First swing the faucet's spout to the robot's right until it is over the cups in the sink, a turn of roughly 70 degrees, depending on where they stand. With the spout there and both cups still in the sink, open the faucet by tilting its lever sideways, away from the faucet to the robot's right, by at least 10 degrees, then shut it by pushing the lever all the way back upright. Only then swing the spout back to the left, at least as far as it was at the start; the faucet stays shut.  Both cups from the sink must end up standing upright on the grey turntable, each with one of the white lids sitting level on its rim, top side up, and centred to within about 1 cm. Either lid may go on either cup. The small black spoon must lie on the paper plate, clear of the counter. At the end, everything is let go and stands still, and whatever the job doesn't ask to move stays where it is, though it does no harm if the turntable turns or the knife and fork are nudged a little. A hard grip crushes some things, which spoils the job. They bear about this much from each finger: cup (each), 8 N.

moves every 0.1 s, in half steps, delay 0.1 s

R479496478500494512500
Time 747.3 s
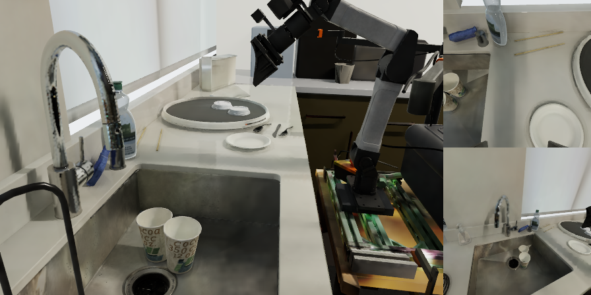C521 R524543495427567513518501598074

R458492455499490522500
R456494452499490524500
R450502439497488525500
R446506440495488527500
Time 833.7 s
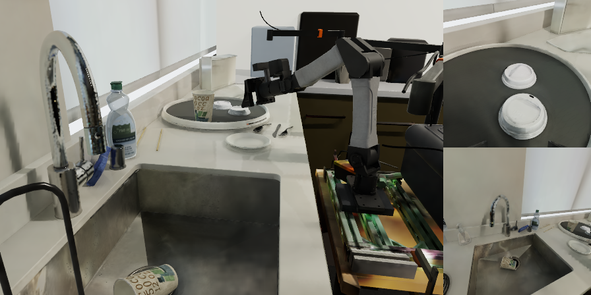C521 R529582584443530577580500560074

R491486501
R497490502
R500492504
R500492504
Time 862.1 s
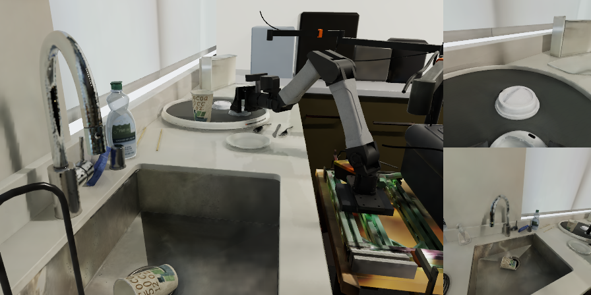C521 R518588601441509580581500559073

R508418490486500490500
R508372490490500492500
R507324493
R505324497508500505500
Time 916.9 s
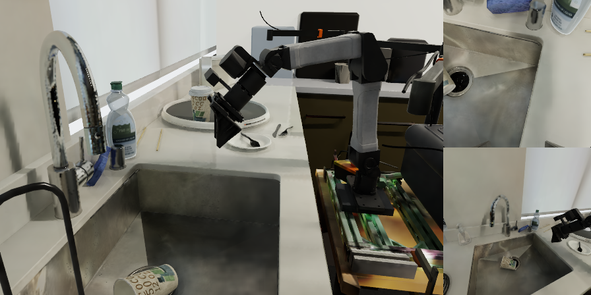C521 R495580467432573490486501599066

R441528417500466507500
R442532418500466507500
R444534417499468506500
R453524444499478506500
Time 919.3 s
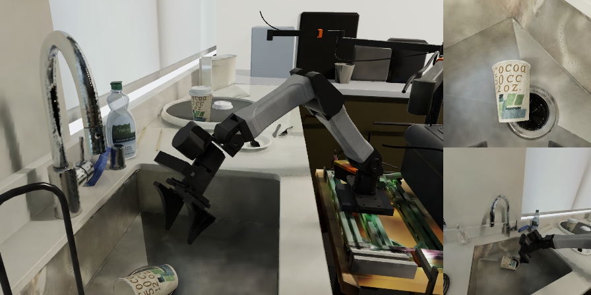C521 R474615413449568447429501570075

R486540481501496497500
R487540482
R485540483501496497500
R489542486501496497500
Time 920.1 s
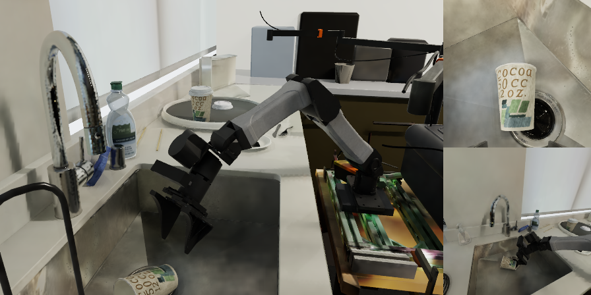C521 R473618410450567445426500568074

R490530495
R490530495
R493528497
R500520500
R500508500
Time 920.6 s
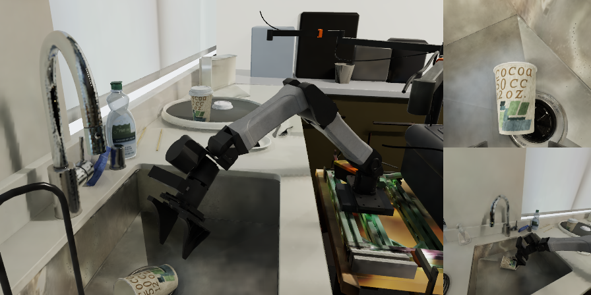C521 R472622409451568446426501568074

hold
R497494499
R498496501
hold
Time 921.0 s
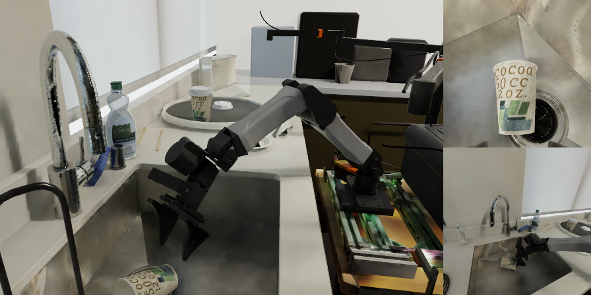C521 R472622409451568445426501568074

hold
hold
R494522490501498497500
R483542477
R478558469
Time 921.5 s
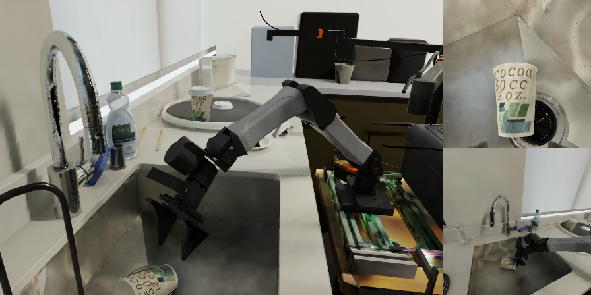C521 R469622407450567445426501567074

R488568470503496493500
R498554478503498493500
R497538483504498495500
R497526488
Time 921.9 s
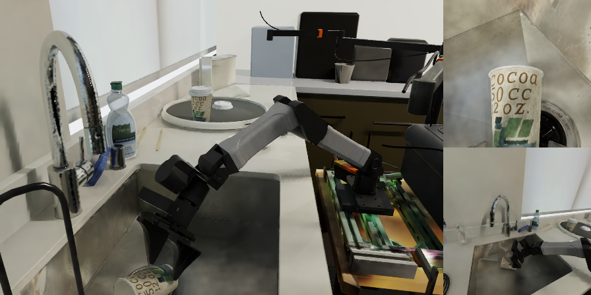C521 R467632403452568444425501566074

R493524488
R497530492503502493500
R504536495505502492500
R512536500505502490500
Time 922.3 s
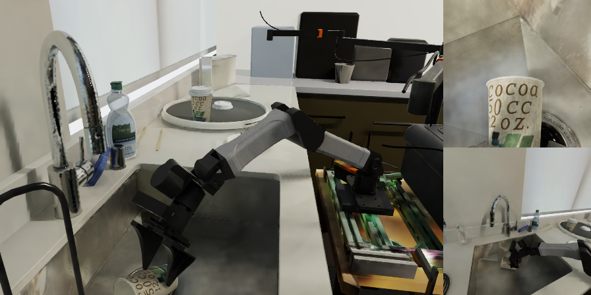C521 R463632400450565443424500565074

R513534501505502490500
R509528499504502491500
R505526497505502492500
R504528495505502492500
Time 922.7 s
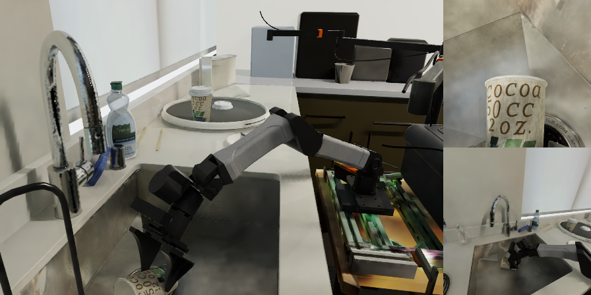C521 R463635399451566443424500565074

R509528499505502492500
R514526503505502490500
R516524507505504490500
R514522508505504490500
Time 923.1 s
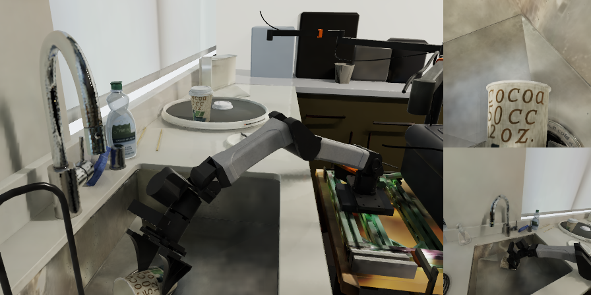C521 R462635398451565442424500565074

R514522508505504490500
R514522508505504492500
R513520509505504492500
R509516506503504493500
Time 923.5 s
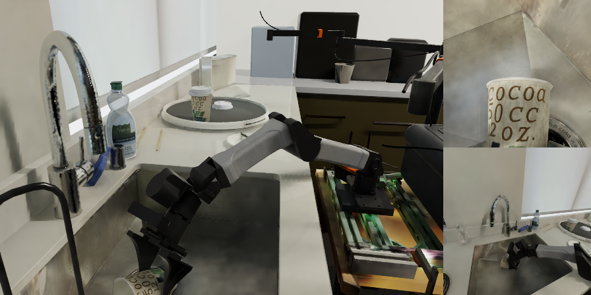C521 R463636398452567443424500565074

R509516506504502495500
R506514506
R503508505
R502504503
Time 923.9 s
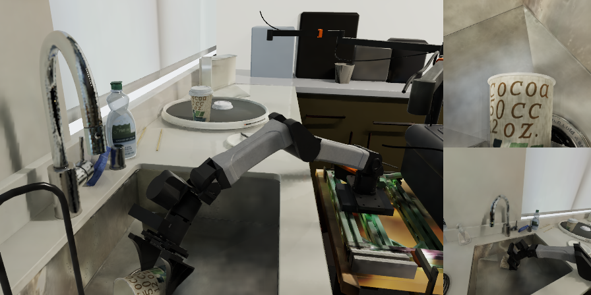C521 R464637398453568443424502565074

R500504504
R501504502
hold
hold
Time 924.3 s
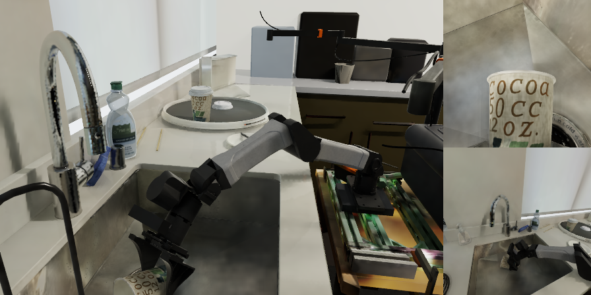C521 R464638398453569444424502565074

hold
hold
hold
hold
R497496499498500501492
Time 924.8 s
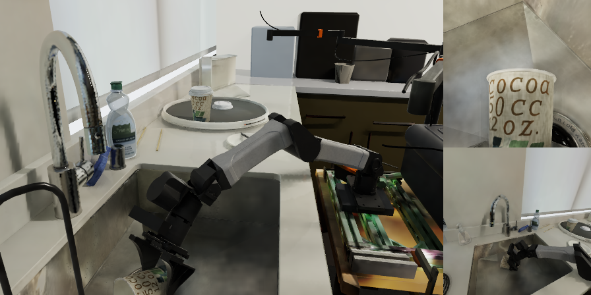C521 R464638398454569444424502565074

R497498499498500501492
hold
hold
hold
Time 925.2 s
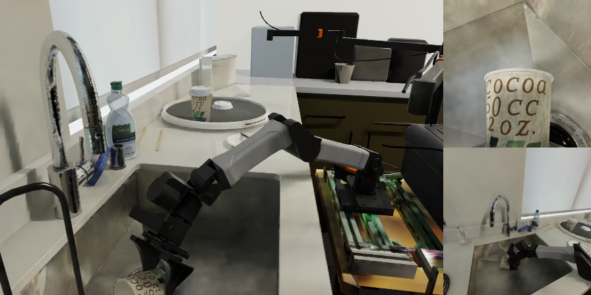C521 R464638398454569444424502565066

hold
hold
hold
hold
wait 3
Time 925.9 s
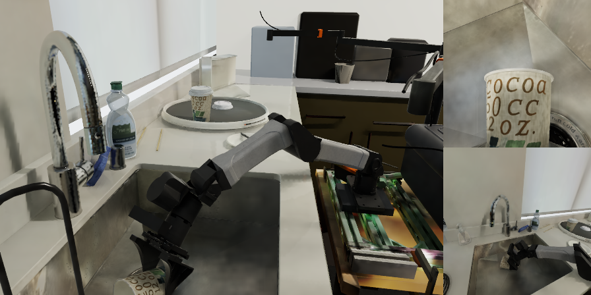C521 R464638398453569444424501565067

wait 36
R500498500500500500505
R500498500500500500505
hold
hold
hold
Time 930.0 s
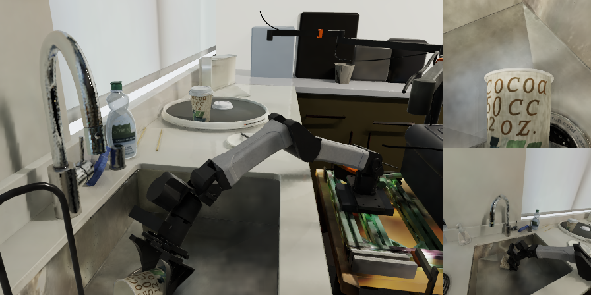C521 R464638398453568444424502565071

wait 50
R500500500500500500496
hold
hold
hold
hold
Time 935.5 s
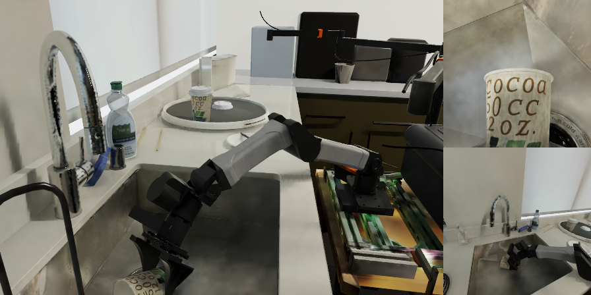C521 R464638398453568444424502565067

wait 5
R500500500500500500505
R500500500500500500505
hold
hold
hold
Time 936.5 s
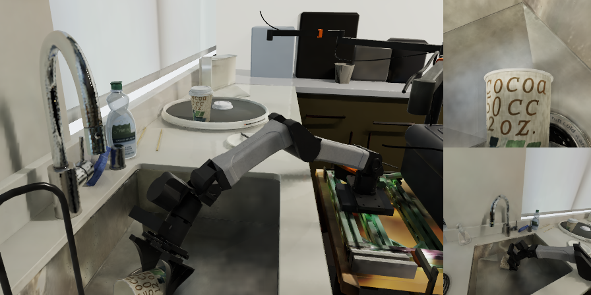C521 R464638398453568444424502565071

hold
R500500500500500500494
R500500500500500500494
hold
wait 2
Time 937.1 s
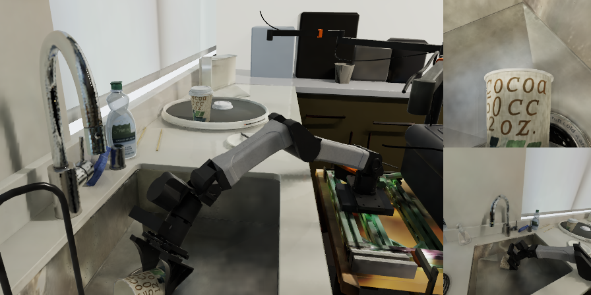C521 R464638398453569444424502565066

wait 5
R500482507499502503500
R500464514
R509456522497502507500
R516450525495502508500
R524450535495504510500
R518448540492504517500
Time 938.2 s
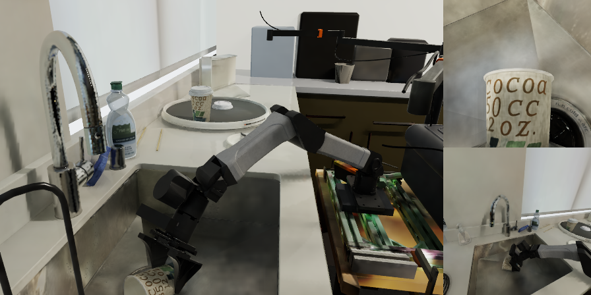C521 R471638402456572446425503566066

R524452549493504519500
R526452550491504520500
R508450532492504521500
R508450532492504521500
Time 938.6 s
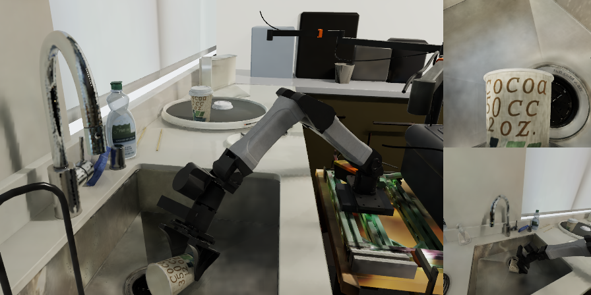C521 R481638412456573448427504568066

R514452534492502521500
R516458533493502519500
R517460539493502516500
R518462540493502519500
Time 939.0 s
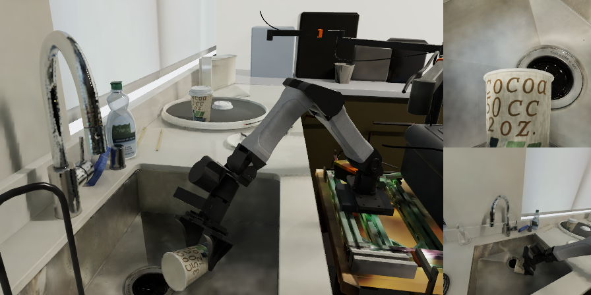C521 R487636418453572448428504570066

R520464535493500516500
R519468531493500516500
R509470522493498516500
R512472519493498516500
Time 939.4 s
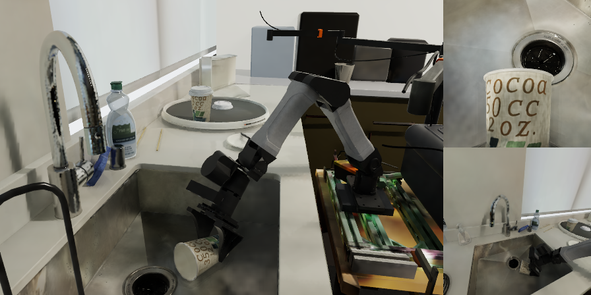C521 R494636425452572450430503571066

R507478515495496515500
R501482509495496515500
R496482505494496513500
R495484503494496513500
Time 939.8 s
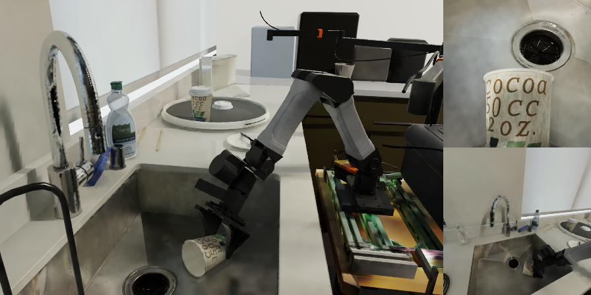C521 R497638428451572450431503572067

R498486504495496510500
R499490503495496510500
R502494503495494508500
R505496504497494507500
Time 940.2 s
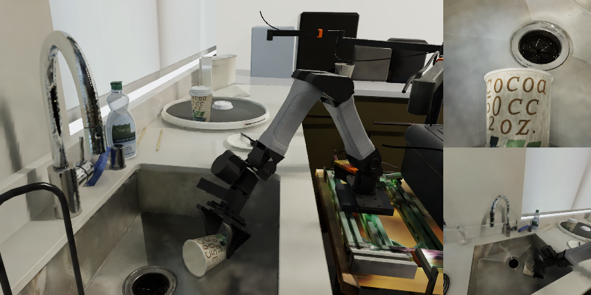C521 R497638429450570450431502572067

R505496504496496505500
R505496504498496504500
R505496504
R505496504
